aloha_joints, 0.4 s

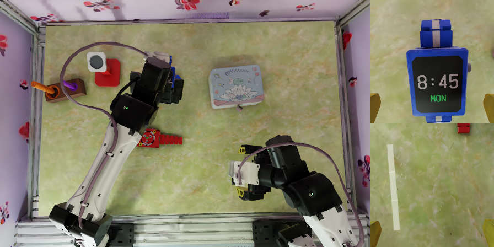R joints 20 78 64 -62 -27 -60, 229 -140 161, 3 49 -87, 100 -10 -1, 93. L joints -25 123 116 -50 -8 -12, 501 92 173, 54 -10 -84, -19 -98 0, 92. Camera 307 20 862, 9 0 -100, -2 -100 0
[-0.434, 2.141, 2.021, -0.880, -0.134, -0.212, 0.99, 0.354, 1.362, 1.111, -1.084, -0.465, -1.045, 1.00]

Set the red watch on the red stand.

[-0.446, 2.123, 2.015, -0.877, -0.138, -0.213, 1.00, 0.354, 1.362, 1.111, -1.084, -0.465, -1.045, 1.00]
